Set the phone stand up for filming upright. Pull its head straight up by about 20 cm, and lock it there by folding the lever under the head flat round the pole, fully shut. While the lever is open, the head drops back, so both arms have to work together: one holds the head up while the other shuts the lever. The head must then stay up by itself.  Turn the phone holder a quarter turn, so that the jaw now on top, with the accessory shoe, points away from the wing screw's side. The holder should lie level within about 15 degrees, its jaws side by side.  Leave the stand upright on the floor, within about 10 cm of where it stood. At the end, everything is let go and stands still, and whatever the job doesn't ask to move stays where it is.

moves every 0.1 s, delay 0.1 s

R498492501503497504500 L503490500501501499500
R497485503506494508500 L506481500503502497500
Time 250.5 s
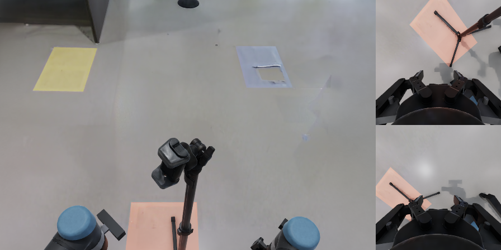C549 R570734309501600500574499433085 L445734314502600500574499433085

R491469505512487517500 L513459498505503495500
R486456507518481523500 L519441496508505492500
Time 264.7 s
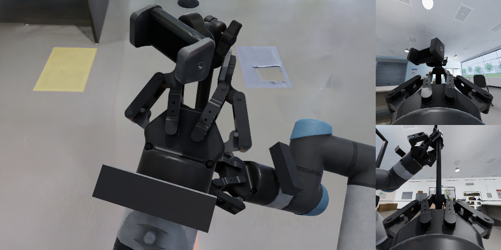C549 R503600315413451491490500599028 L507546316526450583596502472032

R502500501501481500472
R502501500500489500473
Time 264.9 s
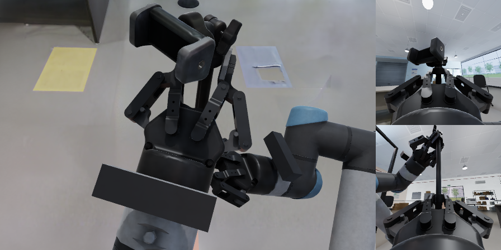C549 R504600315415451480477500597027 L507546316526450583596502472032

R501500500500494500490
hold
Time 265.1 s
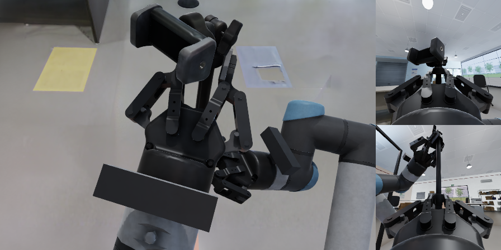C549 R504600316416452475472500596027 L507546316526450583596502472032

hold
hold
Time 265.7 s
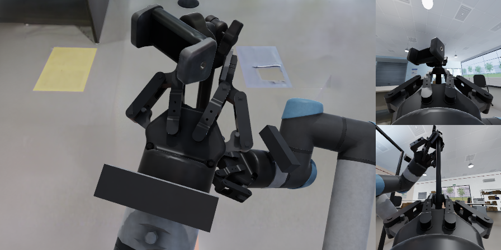C549 R504600316417452473470500595027 L507546316526450583596502472032

hold
hold
R500500500500501500540 L500500500500501500540
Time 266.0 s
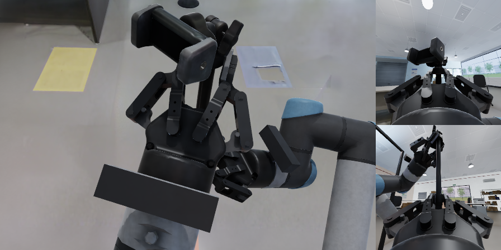C549 R504600316417452473470500595027 L507546316526450583596502472032

R501501500500501500540 L500500500500501500540
R507505502500501500540 L498503496500507500540
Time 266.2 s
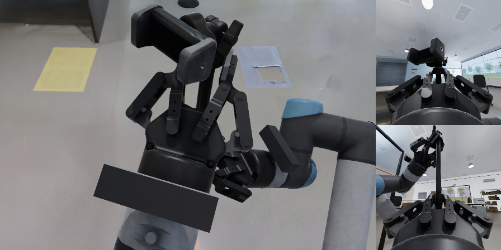C549 R504600316417452473470500595027 L507546316526450583596502471032

R514508504500501500540 L497505493500514500540
R526515508500500500540 L490512485500525500540
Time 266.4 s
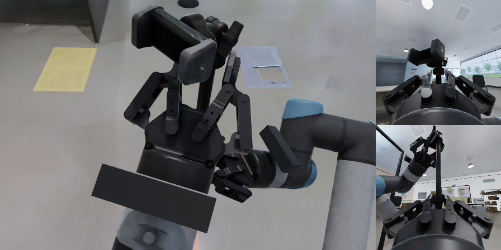C549 R504601316417451473470500595036 L507546316528450582595502469046

R536521511500500500540 L483518479500535500531
R542525513500500500527 L473525473500541500517
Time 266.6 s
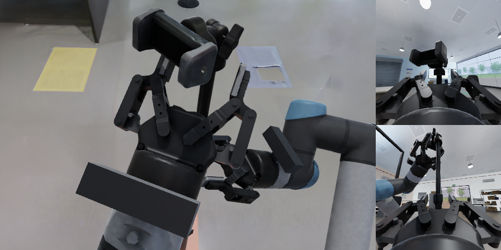C549 R507602317417451474470500595062 L506547314535450579592502461070

R545527514501500500518 L465532469499545500513
R540524512501500500517 L465533471498539501507
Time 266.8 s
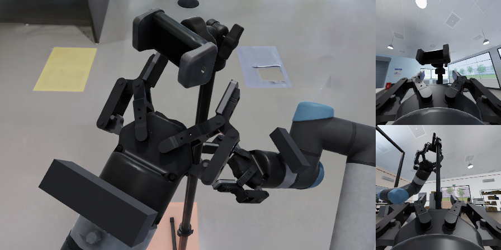C549 R512605318417451473470500595072 L503548311547449572584502446081

R534520510501501499509 L467532474498533501500
R523514507 L476526481497522502500
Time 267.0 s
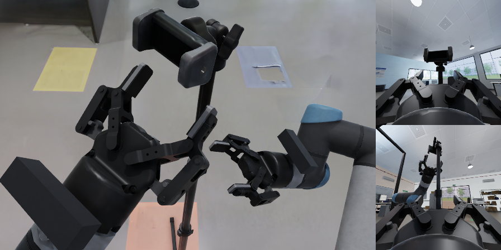C549 R517608320417451473469499595084 L499551308559448562573502432085

R515509505 L484518488498513501500
R508505503 L491511494498507501500
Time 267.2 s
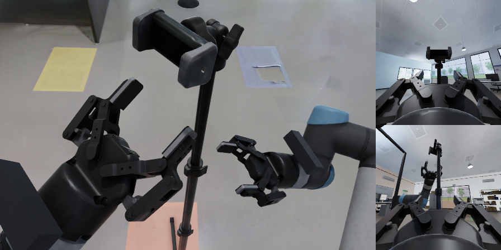C549 R520610321417451473470499595085 L495555305566449555565502424085

R504503502 L495505498499503500500
R502502501 L498502500
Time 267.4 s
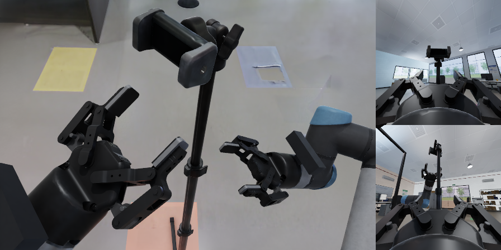C549 R521610321417452473470499595085 L494556304568450553562502422085

R502501501
hold
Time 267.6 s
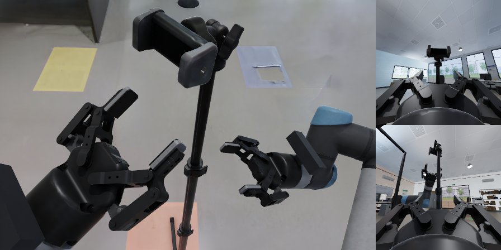C549 R521610321417452473470499595085 L494557304569450553562502421085

hold
hold
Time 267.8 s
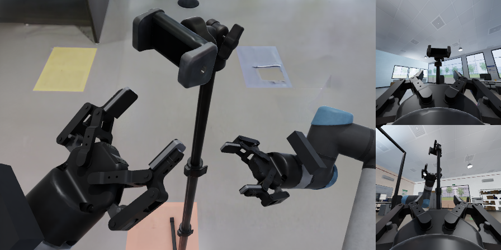C549 R522611321416452474470499595085 L494557304569450553562501421085

hold
hold
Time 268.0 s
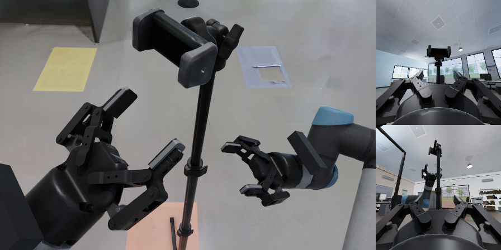C549 R522611321416452474470499596085 L494557304569450553562501421085

hold
hold
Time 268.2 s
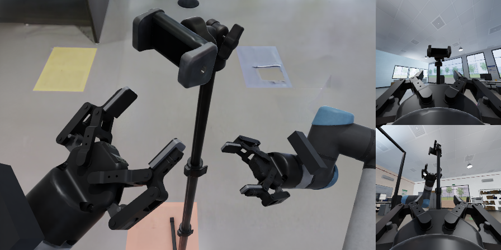C549 R522611321416452474470499596085 L494557304568450553562501422085

hold
hold
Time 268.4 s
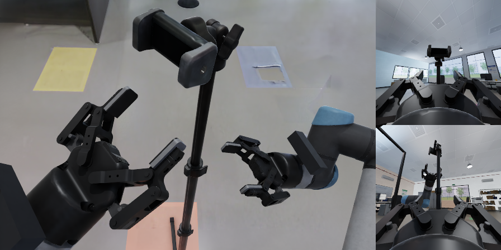C549 R522611321416452474470499596085 L494557304568450553562502422085

hold
hold
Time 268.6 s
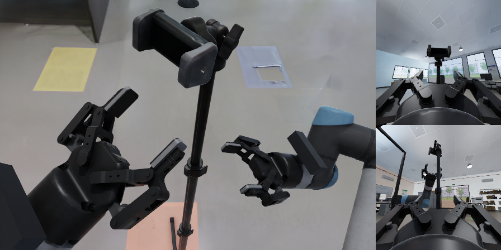C549 R522611321416452474470499596085 L494557304568450553562502422085

hold
hold
